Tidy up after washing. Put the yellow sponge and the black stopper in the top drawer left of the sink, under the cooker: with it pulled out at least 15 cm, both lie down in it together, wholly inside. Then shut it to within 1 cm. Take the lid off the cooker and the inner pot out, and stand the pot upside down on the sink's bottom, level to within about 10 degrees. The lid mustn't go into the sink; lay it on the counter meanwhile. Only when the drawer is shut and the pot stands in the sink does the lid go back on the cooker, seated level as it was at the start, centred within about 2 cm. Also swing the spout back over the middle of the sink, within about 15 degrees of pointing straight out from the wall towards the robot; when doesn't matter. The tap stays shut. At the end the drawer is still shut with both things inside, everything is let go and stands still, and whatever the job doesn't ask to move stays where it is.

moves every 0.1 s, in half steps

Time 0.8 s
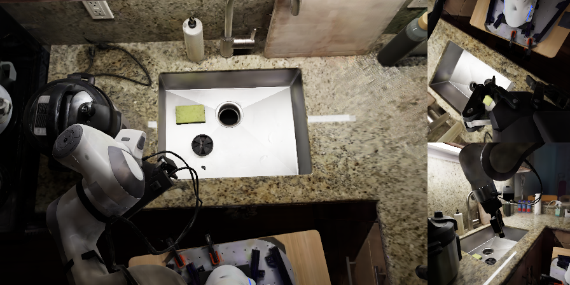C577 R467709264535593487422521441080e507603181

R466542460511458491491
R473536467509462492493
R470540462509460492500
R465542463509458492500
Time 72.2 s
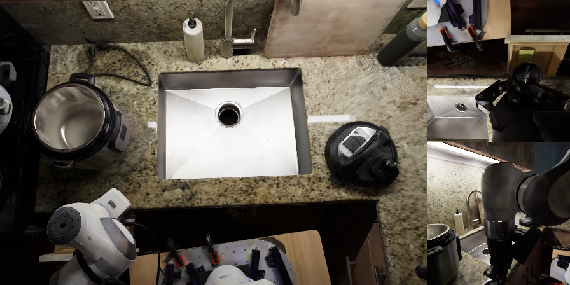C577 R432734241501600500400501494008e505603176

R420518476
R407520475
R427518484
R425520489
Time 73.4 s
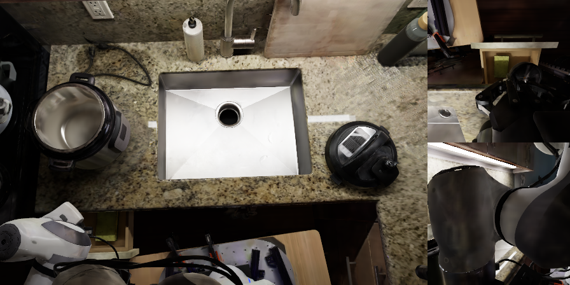C577 R399742233501600500400501495008e489607202

R444564492
R462572495
R474574500
R482578504
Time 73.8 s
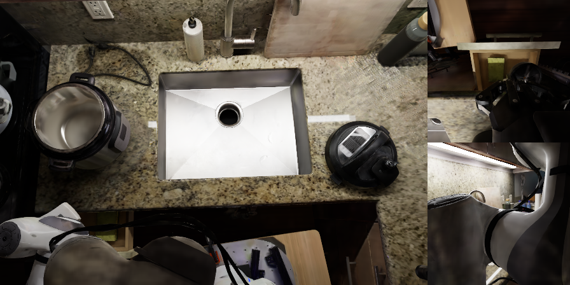C577 R394751232501600498400501496008e483611212

R485584502
R485586502
R485586502
R482586502
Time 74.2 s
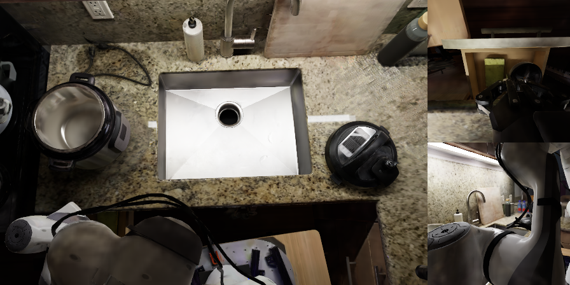C577 R393763233501600498400501496008e476618220

R480584503
R480580503
R480574503
R482562502
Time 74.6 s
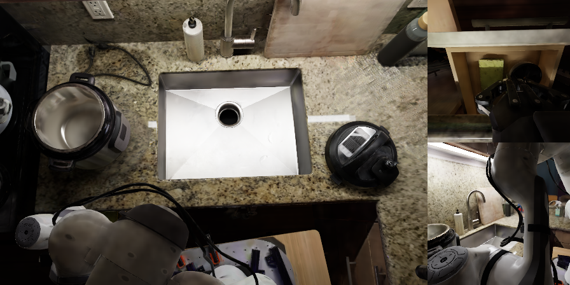C577 R391774233501600497400501496008e470624225

R484552501
R488534500
R490520499
R494510499506500501514
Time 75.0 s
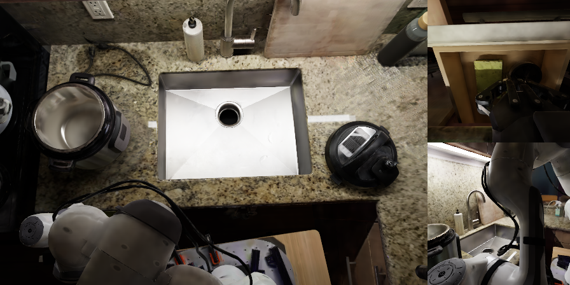C577 R390778233501600497400501497008e467628226

R494508499506500501513
R496508498506500501513
R499508498506500501500
R498508497
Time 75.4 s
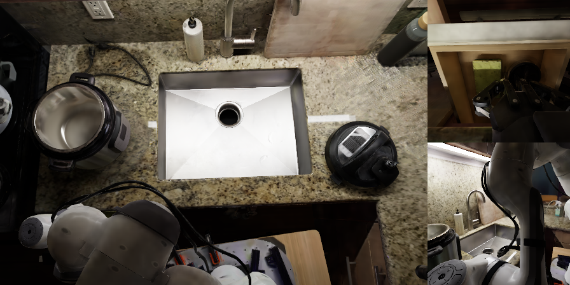C577 R390779233501600498400501497021e467628226

R501504497
hold
hold
hold
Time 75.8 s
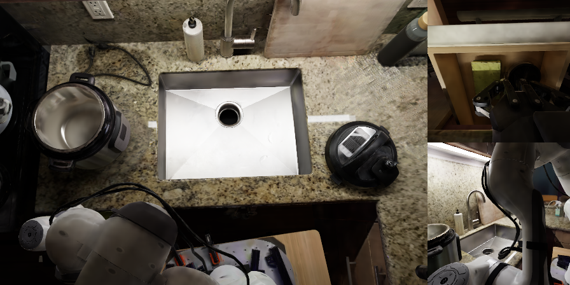C577 R389779233500600500400500497021e466628225

hold
hold
R505474497
R506448494
R518408484503496501500
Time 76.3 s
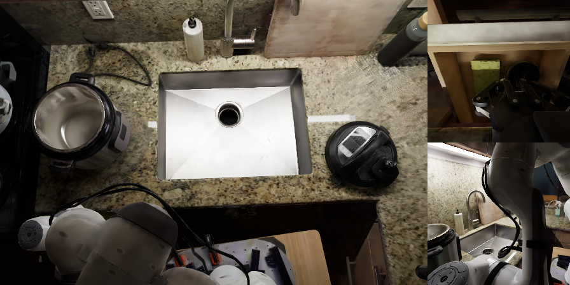C577 R389779234500600500400500497021e466628225

R534372472503492498500
R569358455507482496485
R598356445513472494485
R593396457512476493481
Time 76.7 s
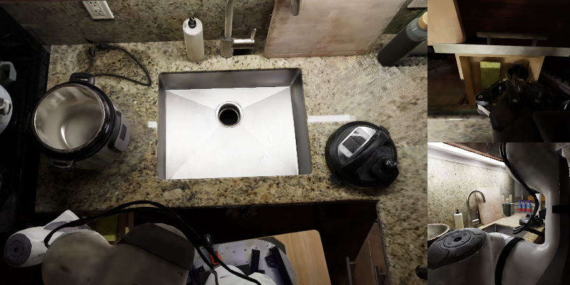C577 R391761228497600503401497490008e476616215

R595418463512478493490
R587434470509480492494
R567454480505484492500
R550468490503488493500
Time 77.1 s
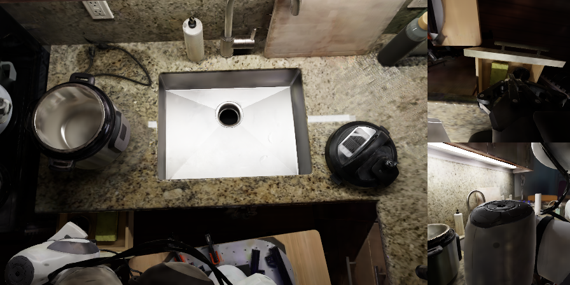C577 R400752223498600508402499482000e485608203

R537480499503492493500
R526488500500494496500
R521492499499496494500
R518494498497496495500
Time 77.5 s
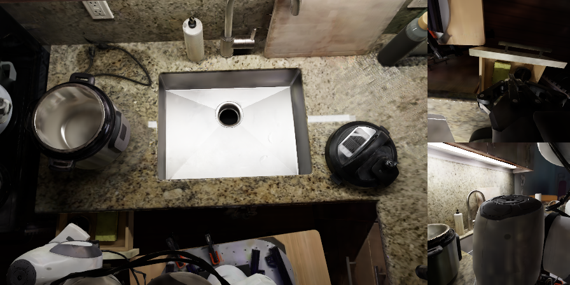C577 R402751223498600509402500481000e487607200

R513492499
R509494499
R506494499
R503498498
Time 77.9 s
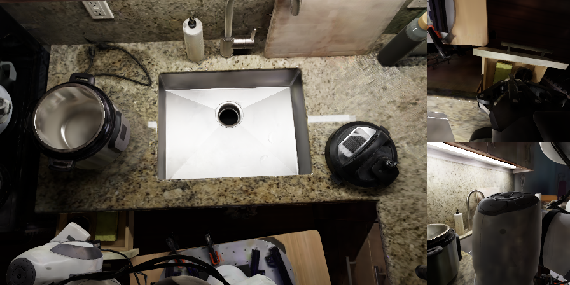C577 R404750223500600508402502479000e488607199

hold
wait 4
R504504488503492498500
R513508476506484499500
R526514458510474496500
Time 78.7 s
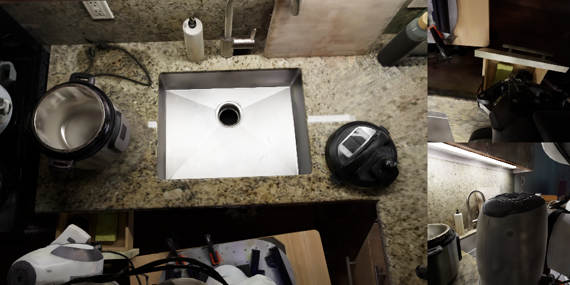C577 R404751221500600508403502477000e488606199

R533516447514466496500
R536516440517460497500
R536514436518458498500
R536512436518458498500
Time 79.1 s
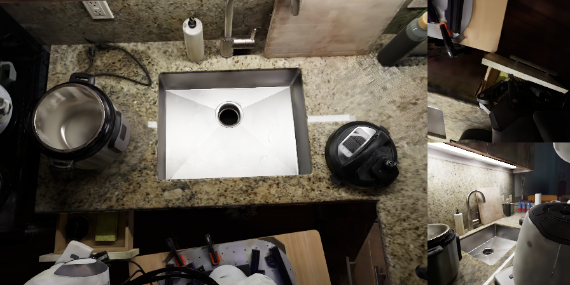C577 R411754212503599514410509458000e489606195

R534512437517460501500
R528518438517466504500
R519526439515472505500
R501540445512488509500
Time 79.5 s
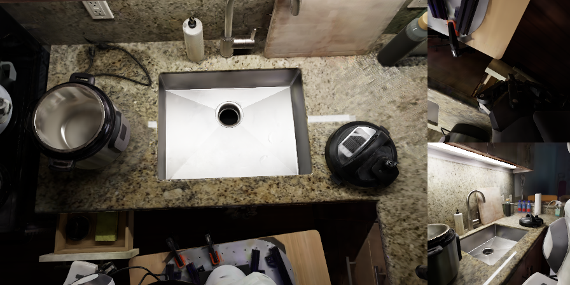C577 R417757204502597523419515444000e490605192

R482554452508502514500
R467568454502514518500
R457580453497522518500
R450584460493524516500
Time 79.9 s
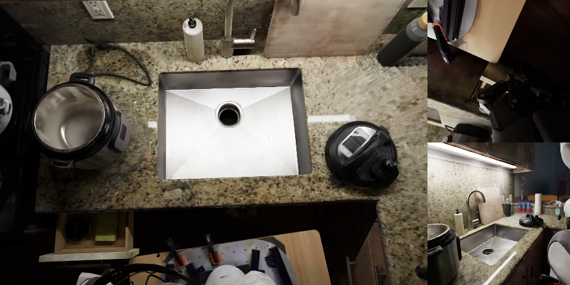C577 R415763200496596529416512448000e484608197

R450588465492524514500
R459576483495518510500
R467566497495514508500
R476554507496508505500
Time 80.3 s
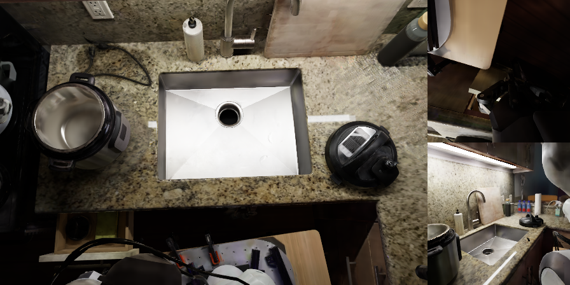C577 R412771199494596528411508454000e475613205

R481544514498506504500
R485534533503504501500
R487528548509504499500
R487522567516504499500
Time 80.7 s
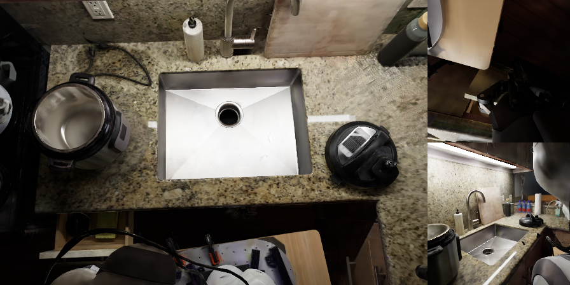C577 R411774202495596529410509456000e472616209

R486518581521504499500
R486516588524504497500
R486516591524504497500
R486516591524504497500
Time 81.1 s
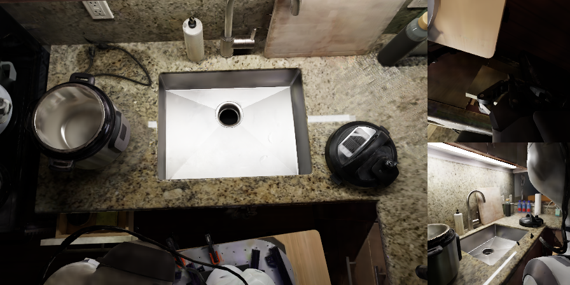C577 R410775214499593538410515459000e470617210

R487514590524502497500
R486514591526502496500
R486514591526502496500
R486514591526502496500
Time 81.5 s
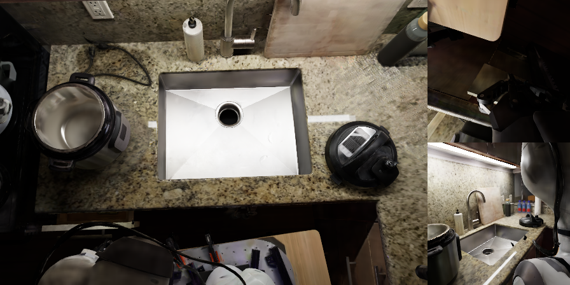C577 R410775225503588548410522463000e469619212

R486514591527502498500
R485514594527502498500
R486514596527502498500
R485514587522502498500
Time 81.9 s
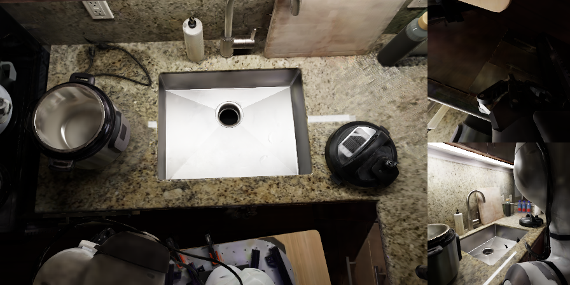C577 R410775237506582556410529467000e467621213

R486514577517500501500
R486514565513500502500
R486514558508498502500
R487514555507498503500
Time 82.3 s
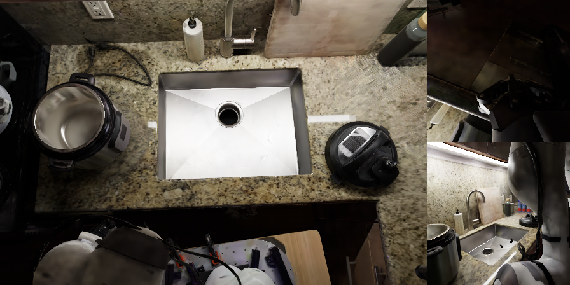C577 R410775244508580560410531470000e466622215

R485514556504496502500
R486514546504496502500
R486514534
R486512527504494502500
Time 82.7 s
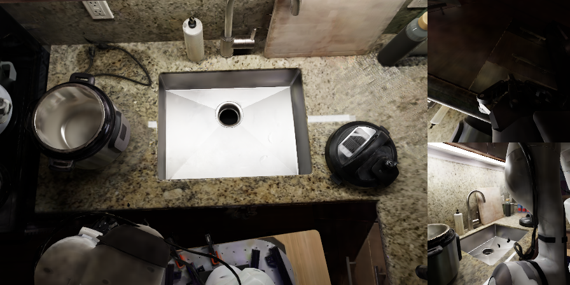C577 R410776247508579560410531471000e465623216

R486510527504494502500
R488504515497492502500
R488494503492490502500
R490478480482482502500
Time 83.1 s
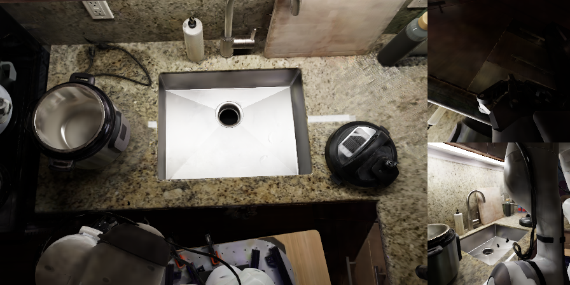C577 R409776247506580559410531468000e466623216

R491462459473476502500
R498432447469472500514
R508408441467472497508
R512386448471472494518
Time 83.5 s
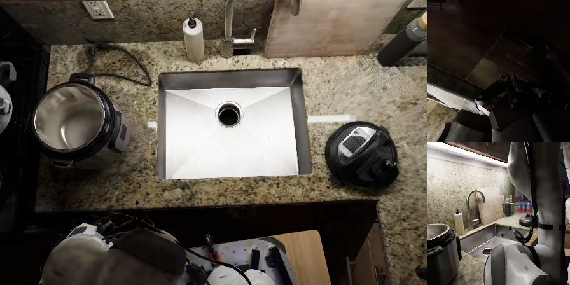C577 R406768243501588548415526454010e473617213

R516374457475474494509
R517388466482476494516
R520404471487480494507
R519442474491486496506
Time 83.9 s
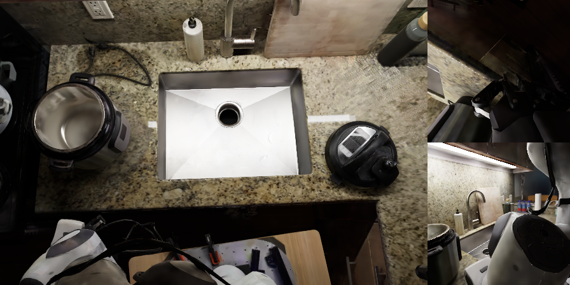C577 R406752241500592540421525443026e485608204

R516472476493490500500
R514494480496494500500
R509506480494496501500
R506508480494498501500
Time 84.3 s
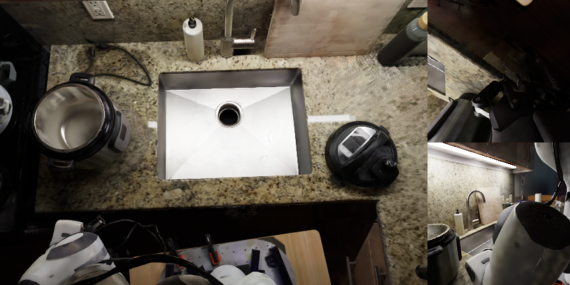C577 R408749240500592539423525441026e488607200

R502506480495498503500
R502504485
R501502490
R502498496
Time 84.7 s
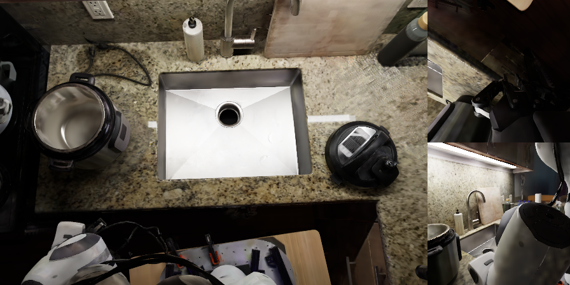C577 R408750238499593537423523440026e489607200

hold
hold
hold
hold
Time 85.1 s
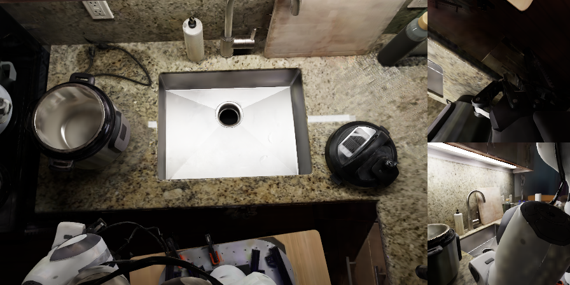C577 R408749238499593538423523440026e489606199

hold
hold
R495478508501498497500
R492452517501494497500
R484410531501488494500
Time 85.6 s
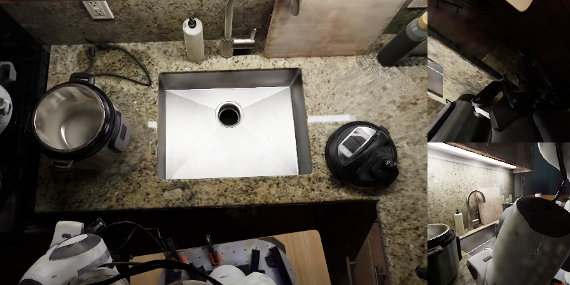C577 R408747239498593536424522439026e491606197

R479376546505484492500
R477352554506482491500
R478342556508480490500
R480340555507480489500
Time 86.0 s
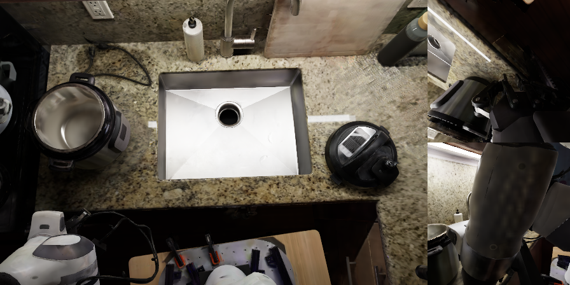C577 R404727246497593538430525433026e499603188

R481344556506480487500
R481346556503480486500
R478350556501480486500
R480362564493472485500
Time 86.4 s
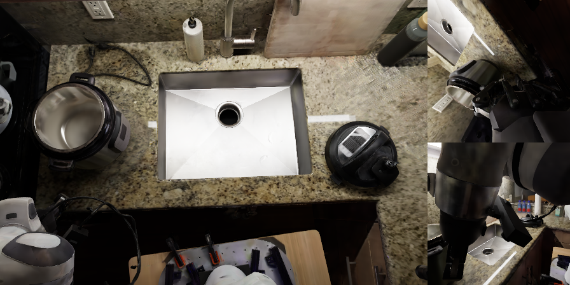C577 R401704254497591540439530427026e505603182

R481374573486466485500
R490406579479460485500
R495436580473456483500
R497464579469454484500
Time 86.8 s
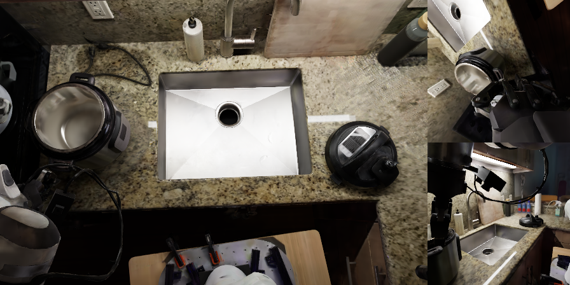C577 R401689264495594534453528416026e506603183

R493482577468452482500
R492492578466452483500
R489494577467456485500
R488498564474468488500
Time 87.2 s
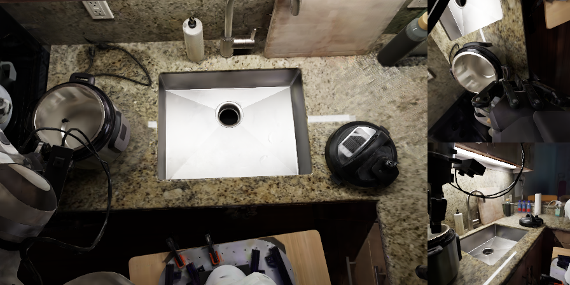C577 R403684274494598518479517404026e502603191

R489498558478472488500
R491500550481476488500
R492500545481478488500
R494500544482480490500
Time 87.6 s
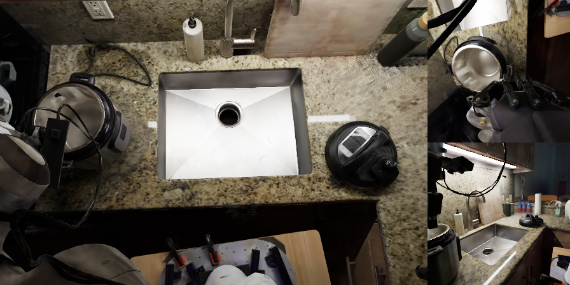C577 R403683279496599511491511401026e498604197

R494502539485486491500
R494504536486488492500
R495504534489490493500
R497504533489490493500
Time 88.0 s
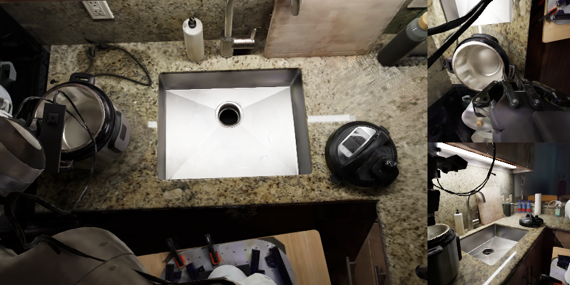C577 R403682283497600505499505400026e495605202

R498504534488490491500
R497506530489492493500
R497508525491496494500
R496510521492498495500
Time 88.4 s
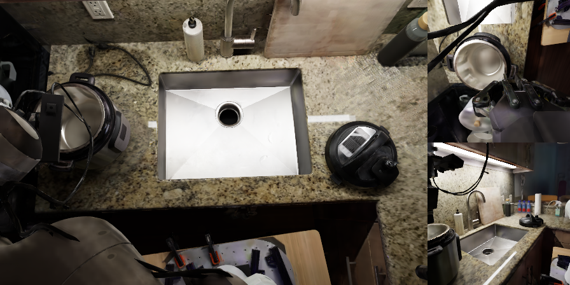C577 R403681285498600503504503400026e494606204

R499512517494500494500
R499510514494500494500
R501510516494502494500
R498510515495502496500
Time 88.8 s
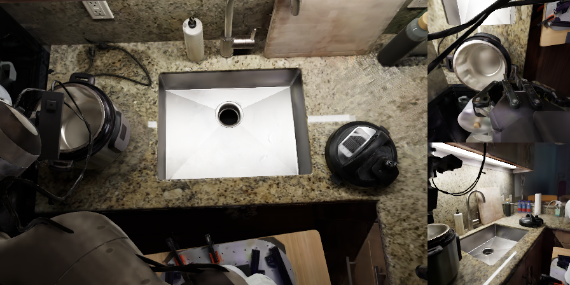C577 R403682286499600501504501400026e493607206

R496508512
R496504505
hold
R500496496
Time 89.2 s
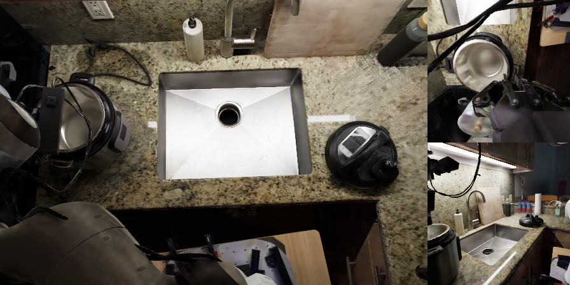C577 R402683288500600499503499400026e491608208

R501496494
R502498496
R505498497
R506500499
R506500499
R506500499
R505500497
R505500497
R505500497
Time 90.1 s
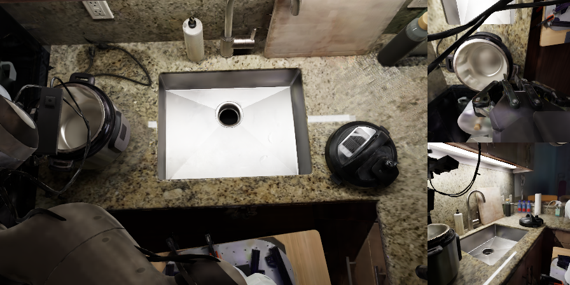C577 R402682288500600499504499400026e491608208

R503502498
R503502498
hold
hold
